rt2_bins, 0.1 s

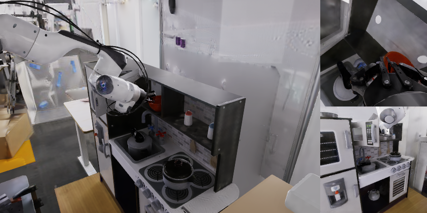R 761 2 246, 80 35 -48, 56 -70 44, 12. Camera 221 -812 638, 54 74 -40, 81 -59 0

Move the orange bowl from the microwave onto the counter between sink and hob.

0 125 129 130 128 128 132 255
